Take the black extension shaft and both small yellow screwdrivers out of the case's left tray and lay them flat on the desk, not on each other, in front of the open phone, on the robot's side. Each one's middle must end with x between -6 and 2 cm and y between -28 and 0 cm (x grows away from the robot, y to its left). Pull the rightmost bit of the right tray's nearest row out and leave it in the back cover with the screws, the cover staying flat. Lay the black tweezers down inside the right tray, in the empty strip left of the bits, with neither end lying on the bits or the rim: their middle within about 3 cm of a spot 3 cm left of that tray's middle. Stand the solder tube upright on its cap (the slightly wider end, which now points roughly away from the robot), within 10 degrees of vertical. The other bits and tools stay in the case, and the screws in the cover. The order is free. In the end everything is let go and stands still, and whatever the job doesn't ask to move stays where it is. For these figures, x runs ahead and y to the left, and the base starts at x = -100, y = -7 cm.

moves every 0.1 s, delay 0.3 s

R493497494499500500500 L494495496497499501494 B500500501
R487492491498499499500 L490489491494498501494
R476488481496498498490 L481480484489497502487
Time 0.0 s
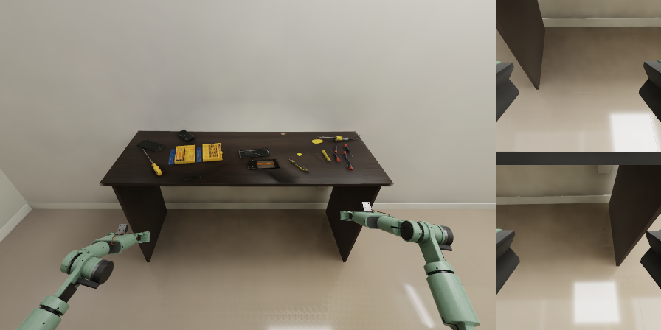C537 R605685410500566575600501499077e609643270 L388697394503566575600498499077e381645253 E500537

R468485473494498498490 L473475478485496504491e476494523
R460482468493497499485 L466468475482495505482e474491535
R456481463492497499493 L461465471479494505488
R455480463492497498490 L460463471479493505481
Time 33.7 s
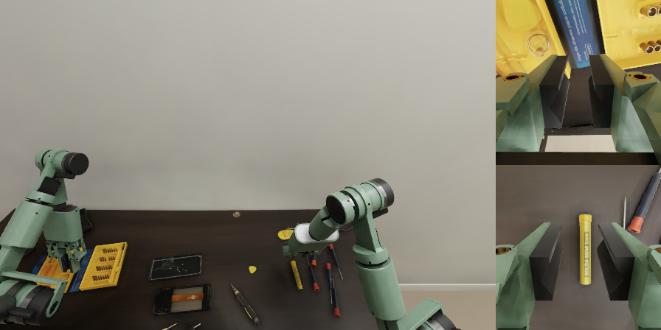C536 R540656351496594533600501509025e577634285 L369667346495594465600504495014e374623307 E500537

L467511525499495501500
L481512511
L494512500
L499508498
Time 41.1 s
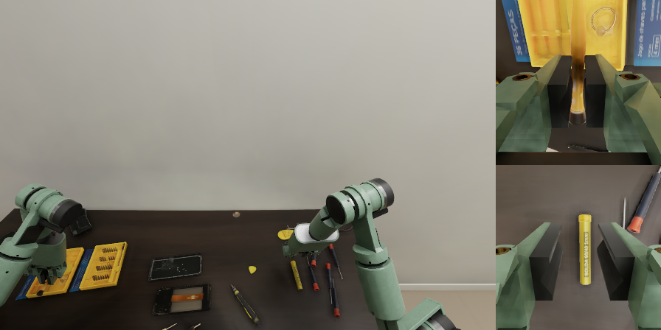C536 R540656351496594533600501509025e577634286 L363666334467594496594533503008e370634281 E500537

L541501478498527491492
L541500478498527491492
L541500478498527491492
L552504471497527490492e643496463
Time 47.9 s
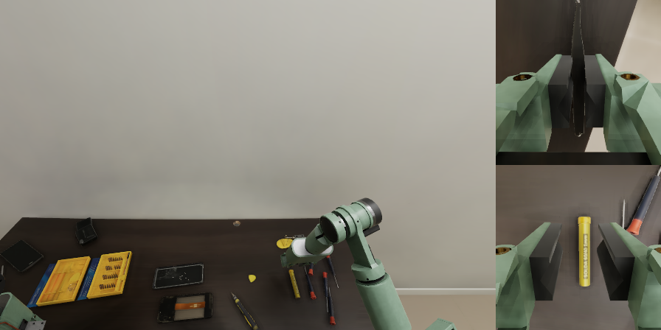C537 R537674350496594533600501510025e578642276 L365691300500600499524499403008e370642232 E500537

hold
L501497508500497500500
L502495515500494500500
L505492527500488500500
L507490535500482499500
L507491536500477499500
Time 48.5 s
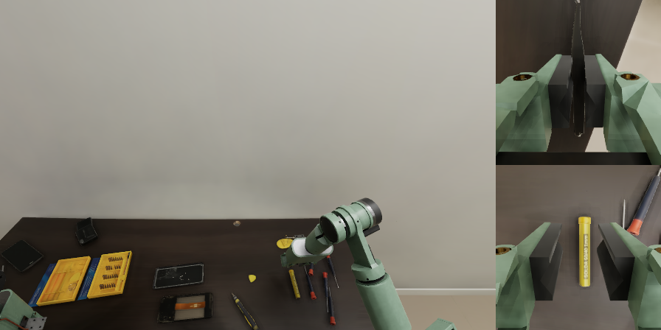C537 R537674350496594533600501510025e578642276 L366690302500600499527499404008e371643236 E500537

L507494534500473499500
L507496531500472499500
L506497528500472499500
L506498527500472499500e514498529
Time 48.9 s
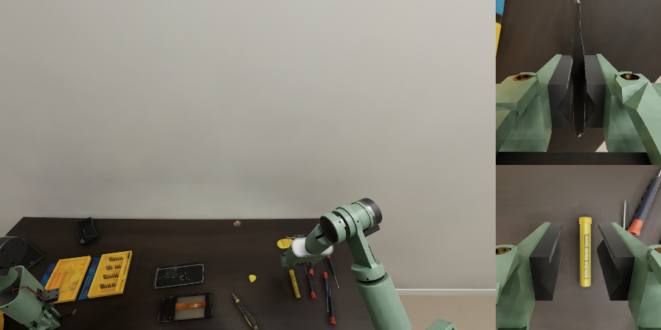C537 R537674350496594533600501510025e578642276 L368687315501600499556499417008e377646254 E500537

L506498526500472499500e512497527
L505498526500472499500
L506498528500472498500
L507498532499472499500
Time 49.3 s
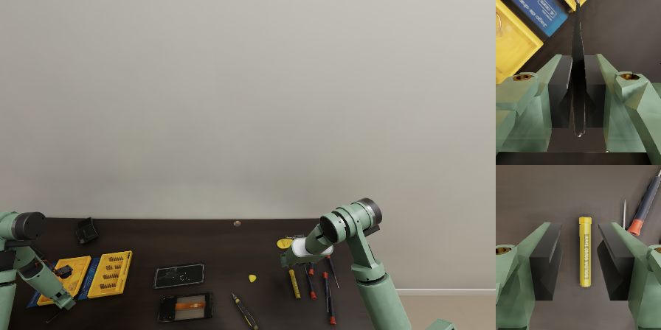C537 R537674350496594533600501510025e578642276 L370686327503600499587497450008e385646268 E500537

L507498535499472499500
L507498539500479499500e506490530
L508499541500486499500e500489528
L504505526500493500500
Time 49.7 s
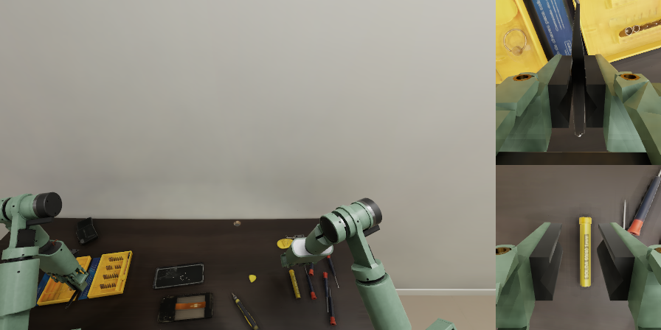C537 R537674350496594533600501510025e578642276 L372686339504600499600495493008e392644281 E500537

L502511510
L501508502
hold
hold
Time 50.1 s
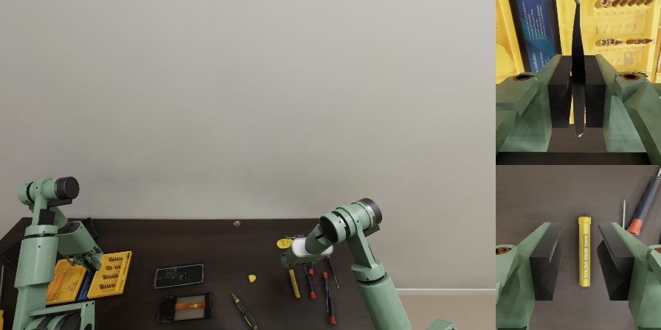C537 R537674350496594533600501510025e578642276 L375687353506600500599494511008e395641291 E500537

hold
L499504500
L499509500501499500500
L499510500
L499510500
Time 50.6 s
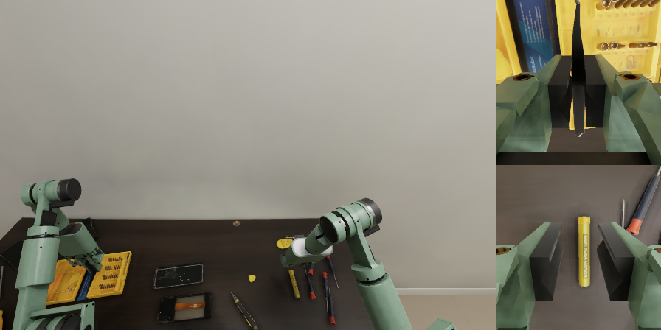C537 R537674350496594533600501510025e578642276 L375689353505600500599495511008e395641290 E500537

L500508500
L500506499e491502493
L500503500500499500514e491501495
L499501500500500500506
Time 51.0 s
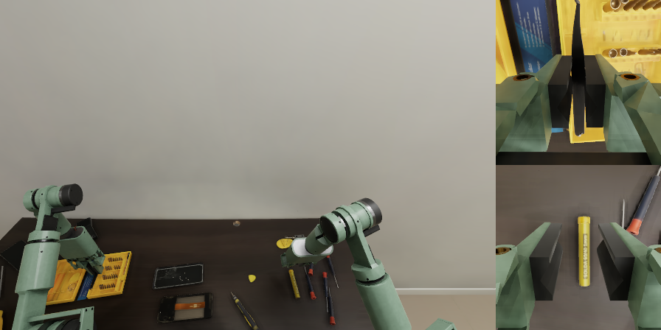C537 R537674350496594533600501510025e578642276 L374693353505600501599495512008e394642288 E500537

hold
hold
hold
hold
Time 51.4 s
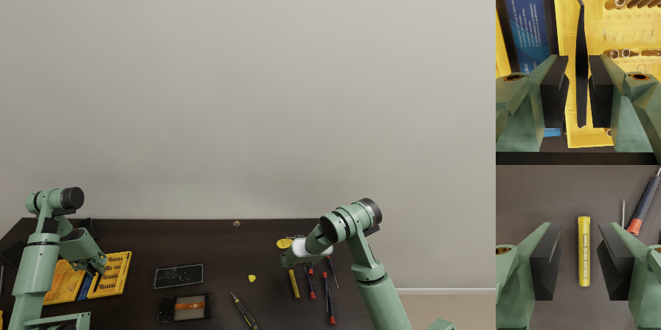C537 R537674350496594533600501510025e578642276 L375694353505600501599495513014e393642286 E500537

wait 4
L500491500
L500483500
L504482498501509499500
L508483497501519497500
L510490495501524496500
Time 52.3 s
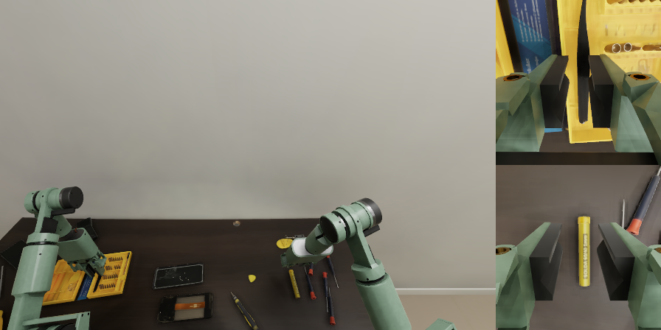C537 R537674350496594533600501510025e578642276 L374693352505600500599495513014e392642287 E500537

L511496494501527496500e479499495
L511498493501529495500e478499495
L510498494501529495500
L511498494501528496500
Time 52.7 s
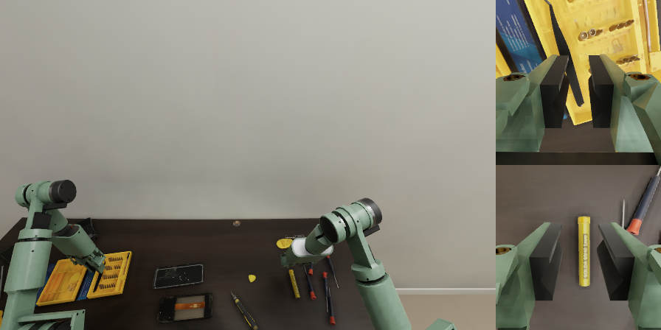C537 R537674350496594533600501510025e578642276 L378687351510599500598490482014e388641288 E500537

L511498494501529496500
L511498494501529495500
L511498494501528495500
L511498494501528496500
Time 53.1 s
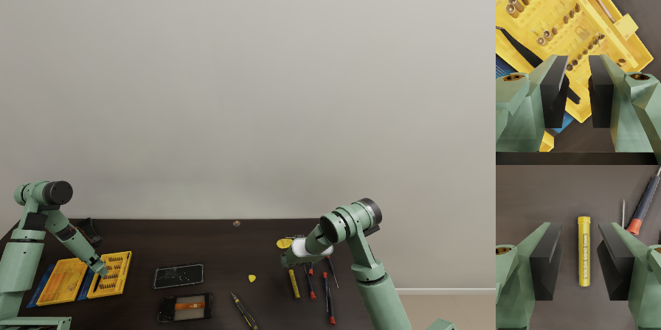C537 R537674350496594533600501510025e578642276 L384686349517598496575484436014e380640287 E500537

L511498494501528496500
L510500494501525496500
L509501495501522497500
L507504496500513498500
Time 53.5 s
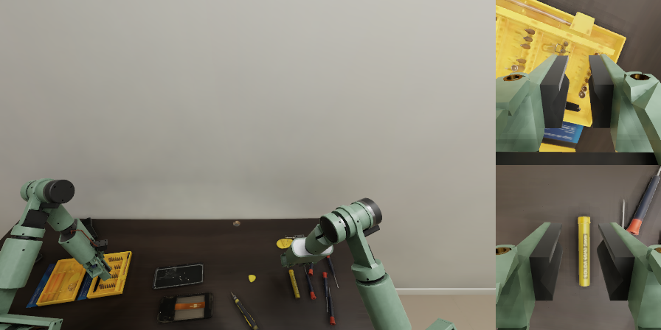C537 R537674350496594533600501510025e578642276 L388685346520597490543482412014e376639287 E500537

L506508497500505499500
L503505498
hold
hold
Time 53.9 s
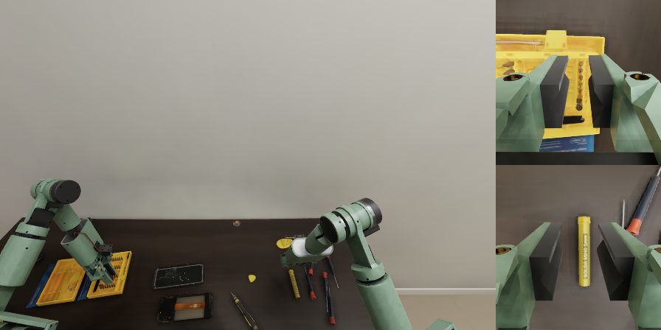C537 R537674350496594533600501510025e578642276 L392687344521597485517481403014e373638288 E500537

hold
L505504500500501500500
L509508501
L506509500
L503508498499501501500
